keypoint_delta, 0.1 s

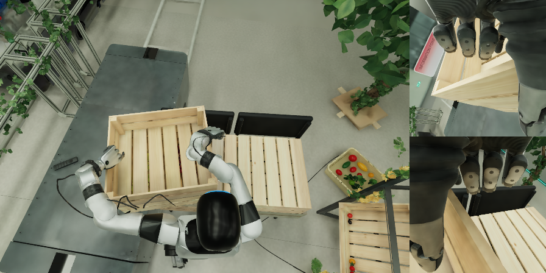R 36 893 463, -2 100 -4, -45 -5 -89, 82, tips -2 -44 138, -2 -153 135, 14 -82 88, 27 -83 81, 44 -87 80. L -387 894 383, -41 82 40, 80 11 59, 85, tips -1 45 139, -5 154 134, 12 85 87, 24 86 79, 40 92 76. Camera 1422, 1 88 48, 100 -1 0

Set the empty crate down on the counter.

R499505499480498465517501536t505487502i506517506 L499502500468496476533504523t504513501i506484505
